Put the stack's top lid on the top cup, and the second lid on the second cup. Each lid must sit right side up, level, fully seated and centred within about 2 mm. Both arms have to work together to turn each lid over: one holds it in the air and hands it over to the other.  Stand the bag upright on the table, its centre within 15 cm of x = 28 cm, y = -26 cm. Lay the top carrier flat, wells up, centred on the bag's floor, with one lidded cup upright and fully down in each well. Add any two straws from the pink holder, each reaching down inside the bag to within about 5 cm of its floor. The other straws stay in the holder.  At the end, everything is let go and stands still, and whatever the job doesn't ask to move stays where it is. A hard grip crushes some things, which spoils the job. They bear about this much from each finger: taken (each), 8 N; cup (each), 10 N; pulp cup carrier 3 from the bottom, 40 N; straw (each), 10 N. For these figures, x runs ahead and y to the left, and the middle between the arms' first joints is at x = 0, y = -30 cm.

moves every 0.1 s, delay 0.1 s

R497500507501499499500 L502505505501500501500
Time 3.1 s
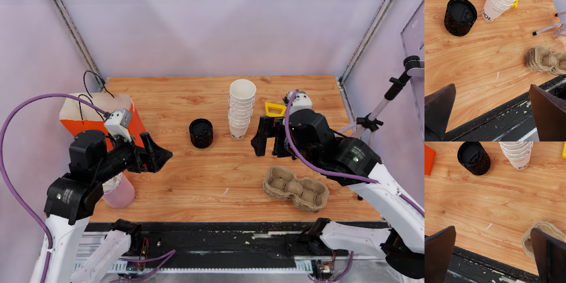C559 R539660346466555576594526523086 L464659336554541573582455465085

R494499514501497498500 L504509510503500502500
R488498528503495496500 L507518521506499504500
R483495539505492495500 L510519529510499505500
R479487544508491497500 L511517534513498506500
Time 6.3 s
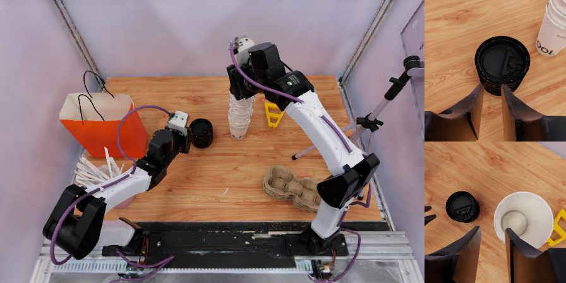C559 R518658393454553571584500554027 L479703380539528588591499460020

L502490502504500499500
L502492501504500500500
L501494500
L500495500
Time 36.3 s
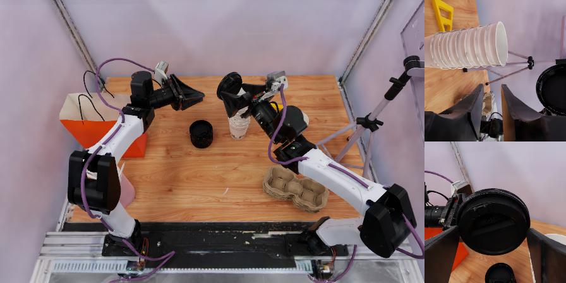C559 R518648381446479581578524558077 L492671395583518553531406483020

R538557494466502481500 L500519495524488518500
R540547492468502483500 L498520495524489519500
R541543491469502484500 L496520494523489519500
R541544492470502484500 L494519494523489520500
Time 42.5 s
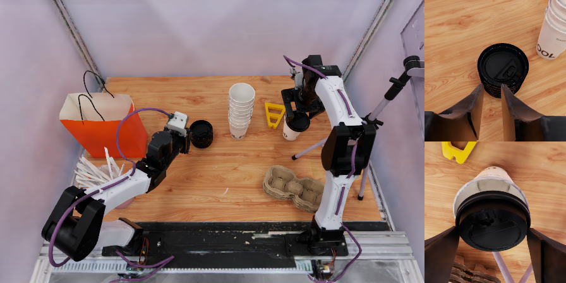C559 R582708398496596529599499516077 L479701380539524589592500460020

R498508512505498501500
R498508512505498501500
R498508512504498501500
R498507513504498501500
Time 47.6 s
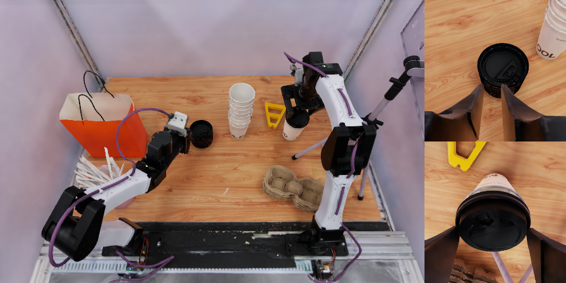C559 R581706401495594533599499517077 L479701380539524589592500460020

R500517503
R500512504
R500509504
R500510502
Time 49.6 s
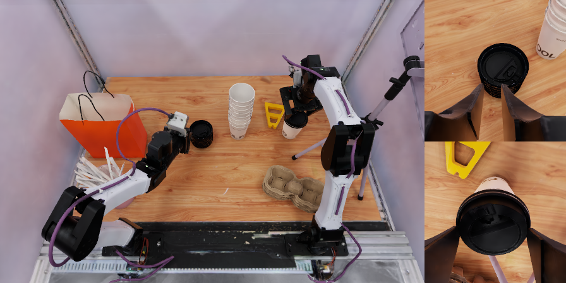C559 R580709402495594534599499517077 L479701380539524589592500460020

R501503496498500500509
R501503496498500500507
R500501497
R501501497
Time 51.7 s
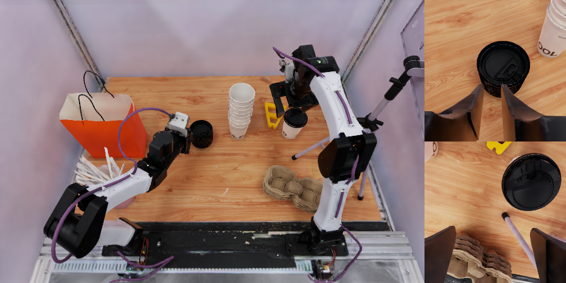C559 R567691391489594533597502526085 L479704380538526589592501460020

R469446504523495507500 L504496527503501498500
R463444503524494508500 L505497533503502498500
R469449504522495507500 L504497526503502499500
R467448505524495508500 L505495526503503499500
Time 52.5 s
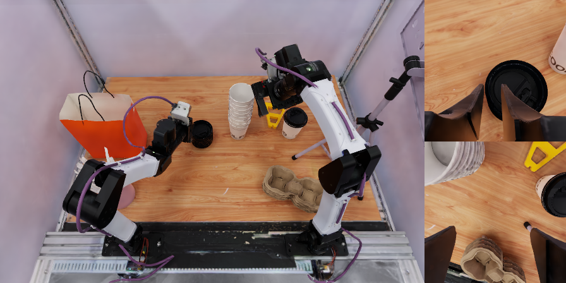C559 R548680387478586545592503539085 L480707394538526589592499461020

R463451517526496510460 L503502516503502500500
R456449518528494511460 L503505518503502500500
R463450516526495510479 L502503515503502500500
R466449517526496511484 L502502512503502500500
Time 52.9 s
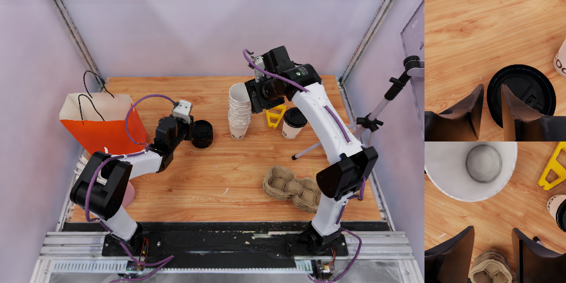C559 R535678387470580551588504547032 L480711398538527588592500460020

R473449518525498511494 L501501509504502499500
R473449518525498510500 L502502508503502499500
R473449516524498510500 L501505507
R476449515523498510500 L500506505
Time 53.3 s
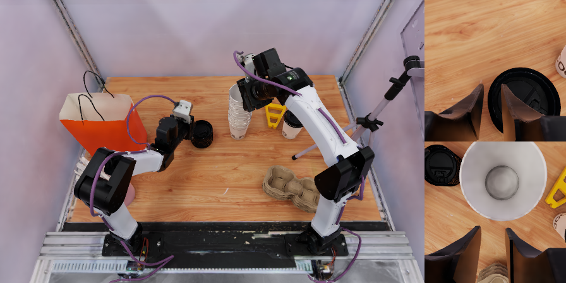C559 R528676389465575556586503551027 L481711399539525589592499460020

R481452515521499510500 L500506504
R485454514520500509500 L499507503
R486455513519500509500 L499509503
R485455512519500509500 L499512502
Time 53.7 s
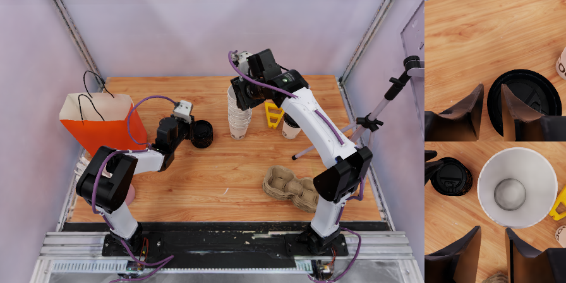C559 R524674391462571559585502553027 L481712399539523589591499460020

R485455512519500509500 L498513502
R485456512518500509500 L498515501
R489456511517500508500 L498513500
R492457511516501508500 L497511499
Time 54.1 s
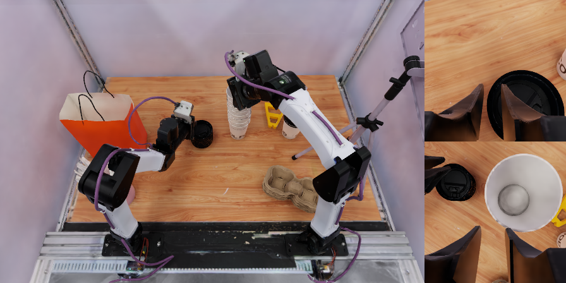C559 R521674391460569560584501554027 L481713400539523589591499460020

R494458511516501508500 L497511499
R494458511516501508500 L497511498
R494458511516501508500 L497511498
R495459510515501508500 L497511498
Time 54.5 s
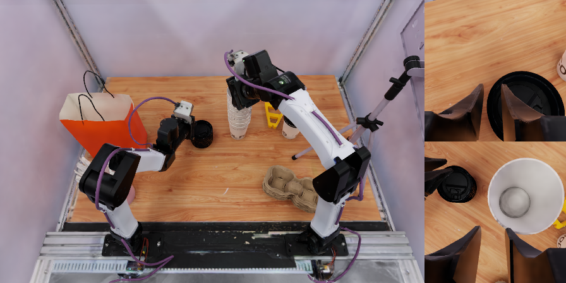C559 R521673392460568561584501554027 L481713400540522589591499459020

R495461508514501507500 L497510499
R497465506512501506500 L498507499
R497472505510500505500 L499503500
R498482505506500504500 L500500500
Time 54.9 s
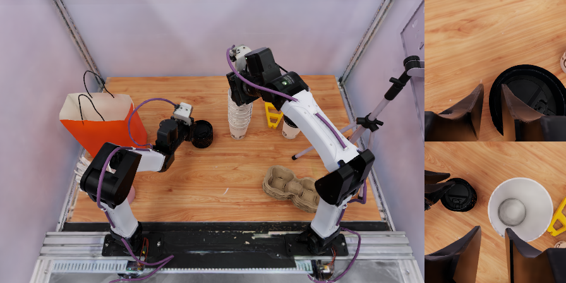C559 R520665393457560568584500554027 L481716400540524588591500459020

R498492505503500502500
R499499503
R499502502
R500502502
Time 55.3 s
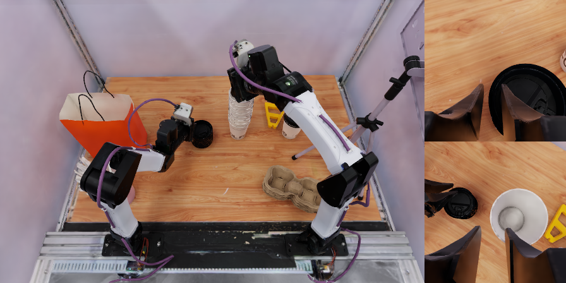C559 R519663393456557570584500554027 L481716400540524588591500458020

R500503501
R500503501
R500505501
R500505501
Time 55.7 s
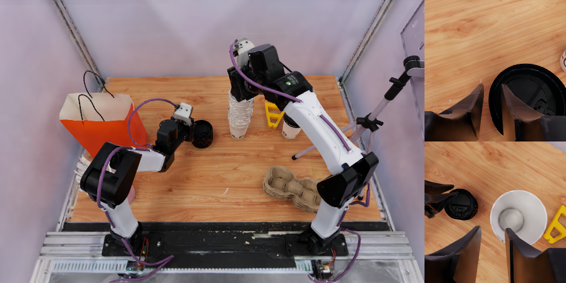C559 R519662394456556570584500554027 L481716400540524588591500458020

R500505501
R500506501
R500506501
R500505500
R500503499
R500502499
hold
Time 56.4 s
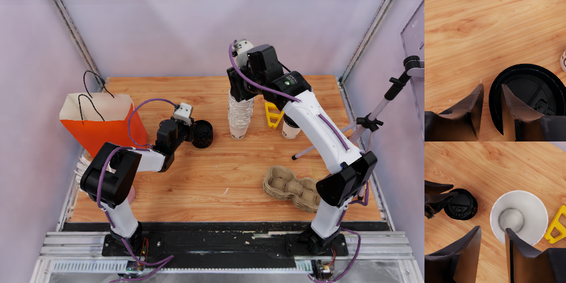C559 R519663394456557570584500554027 L481716400540524588591500458020

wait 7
R497504503 L500500500
R494506506
R489512513 L500500500501500500485
R485514518 L500500500501500500485
R487514515 L500493500500500500491
R489511512503499502500 L500486500
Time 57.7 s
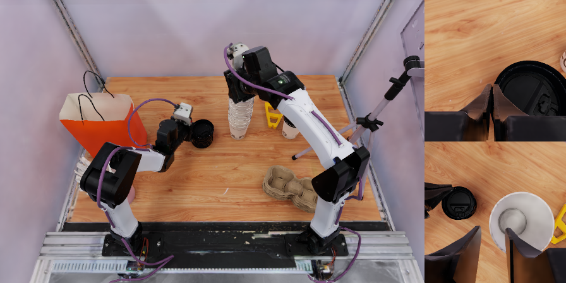C559 R517669397457561567584500554027 L481715400540524588591500458002

R492506507505499503500 L500477499
R494506504504499503500 L500468500
R495504502504499502500 L501462501
R496496502505499503500 L501465502
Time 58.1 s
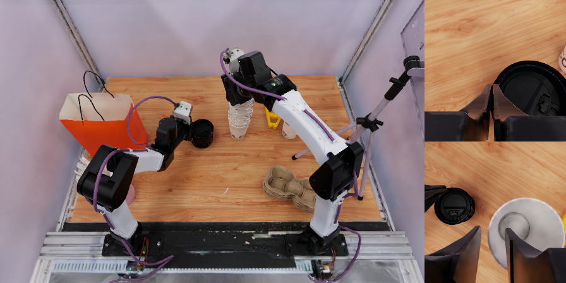C559 R516675399458562567584500554027 L480712399540525588591500458002

R496492501506500503500 L501473501
R497491500505499503500 L500482500
R497491499505499503500 L500483499
R497490499505499503500 L500481499
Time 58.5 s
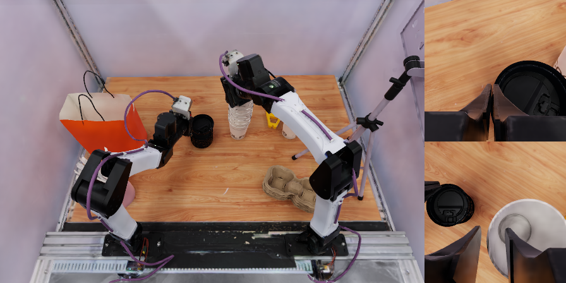C559 R516678399458561567584500554027 L481707400540525588591500458002

R498491498505499503500 L500477500
R498491498505499503500 L501475501
R498489498505499503500 L501475501
R498486498505500503500 L501479501
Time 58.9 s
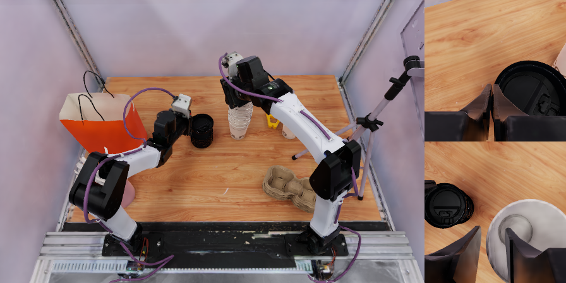C559 R516680400458562566584500554027 L480705399540526588591500458002

R498483498506500503500 L501483501
R498484497505499503500 L501485501
R498484497505499503500 L501485501
R498484497505499503500 L501484501
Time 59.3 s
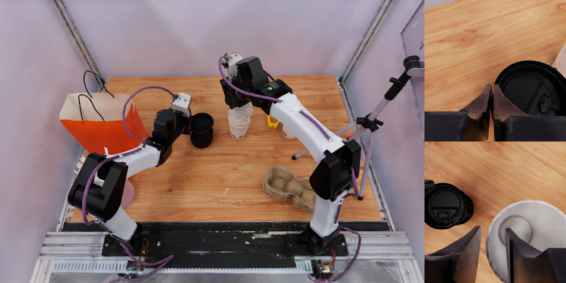C559 R515680400458561567584500554027 L480704399540527588591500458002

R498485497505499503500 L501484501503500499500
R498488498504499502500 L501485501503500499500
R498495499 L500489501
R499502501 L500496500
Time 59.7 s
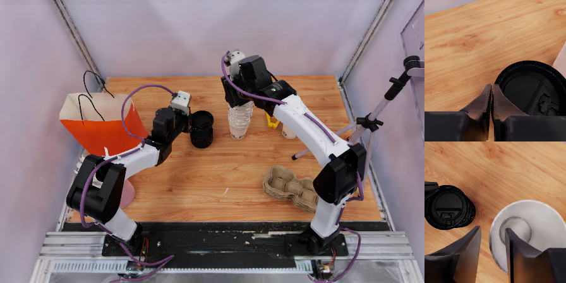C559 R515675399455556570584500554027 L481700400540524588591500458002

R500506501
R500506500 L500503499
R500505500 L500502500
R500504500
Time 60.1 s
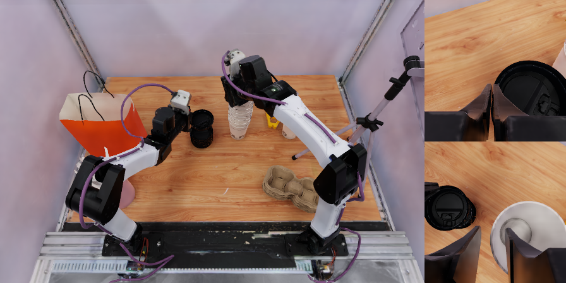C559 R515675399455556570584500554027 L481700400540524588591500458002

R500504501
R500504501
R500504500
R500504500
R500504500
R500503500
R500503500
R500504500
R500503500
R500503500
R500503500
R500503500499500500480
R500503500499500500480
R500502500499500500487
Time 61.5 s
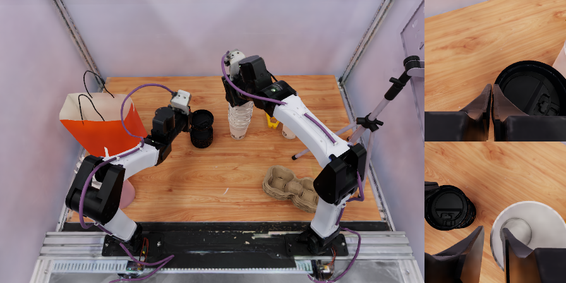C559 R515675399456557569584500554005 L481700400540524588591500458002

hold
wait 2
R501495500
R501490500
R501476500
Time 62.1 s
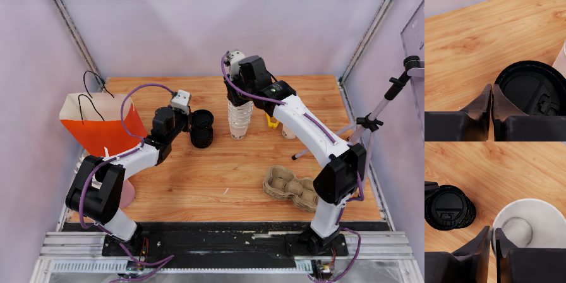C559 R515676399456557569584500554005 L481700400540524588591500458002

R501463499
R503448497502501502500
R505441493504501503500
R508441488505501503500
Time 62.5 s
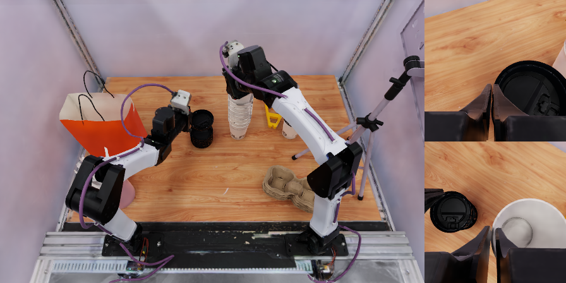C559 R514664400455555570584500554005 L481700400540524588591500458002

R510444487506500504500
R509457488505500503500
R507469489504500503500
R506481493
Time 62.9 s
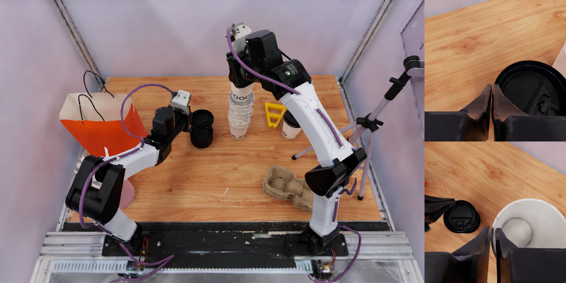C559 R516650398453550573584500554005 L481700400540524588591500458002

R504487495
R504486496
R504485497502501502500
R503485497503501502500
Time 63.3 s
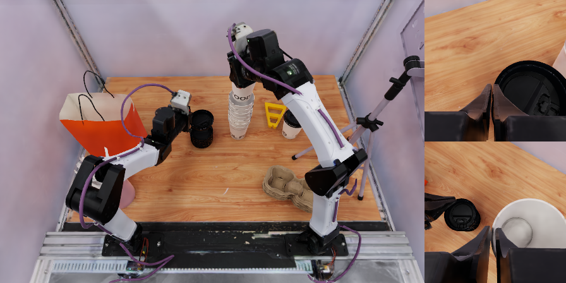C559 R516651397453551572584500554005 L481700400540524588591500458002

R503484497503501502500
R502487498503501502500
R502488498
R502491498
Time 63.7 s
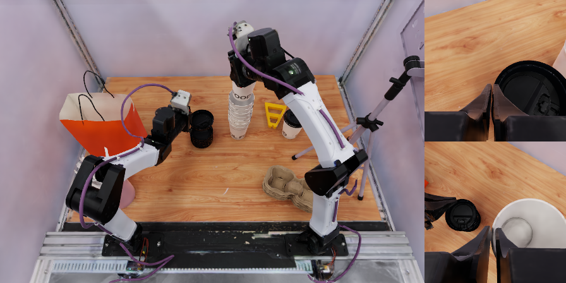C559 R516649397453550573584500554005 L481700400540524588591500458002

R501492498
R502493498
R502493499
R502494499
R501494499
R501495499
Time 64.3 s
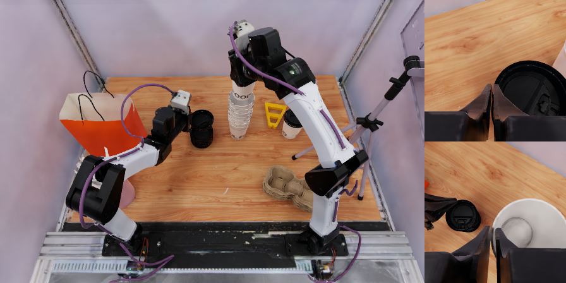C559 R516648396453549573584500554005 L481700400540524588591500458002

R501497500
hold
hold
R499501502
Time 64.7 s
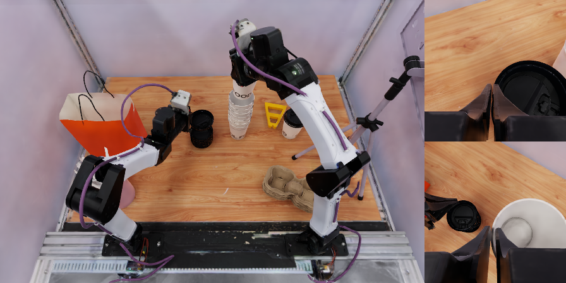C559 R517647396453548574584500554005 L481700400540524588591500458002

R499502502
R499502502
R499501502
R500502502
R500502501
R499502501
R501500494499501499500
R502498487498502499500
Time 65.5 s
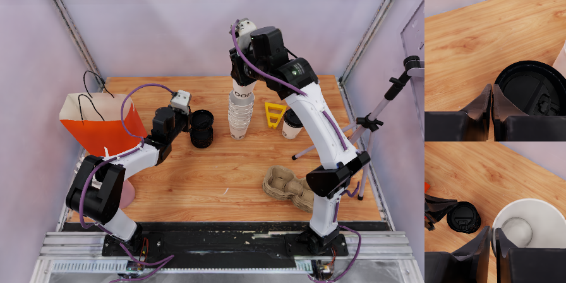C559 R517647396453548574584500554005 L481700400540524588591500458002

R505494473498504499500
R508490459497505499500
R512488452496506498500
R518494450495508498500
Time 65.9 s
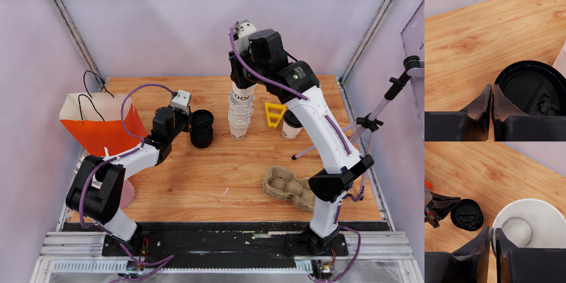C559 R517642388455547576586500551005 L481700400540524588591500458002

R522506453493509497500
R523518455491510495500
R525532466492510495500
R526542478493509495500
